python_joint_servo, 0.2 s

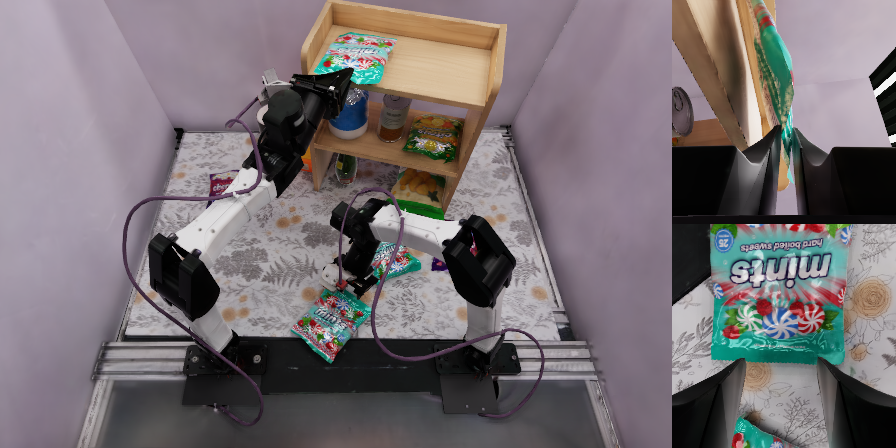R joints 49 109 79 -63 -40 -96, 157 4 65, -53 37 -77, 59 81 -1, 57. L joints -33 97 95 12 -11 -88, 458 9 468, 92 -36 16, -15 4 99, 9. Camera -177 21 951, 51 1 -86, 0 -100 -2
right.servo_j([0.857, 1.908, 1.370, -1.105, -0.706, -1.672])
right.gripper.move(0.057)
left.servo_j([-0.576, 1.697, 1.656, 0.202, -0.198, -1.534])
left.gripper.move(0.009)

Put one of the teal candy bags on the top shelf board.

right.gripper.move(0.056)
left.servo_j([-0.557, 1.742, 1.676, 0.198, -0.197, -1.549])
left.gripper.move(0.000)
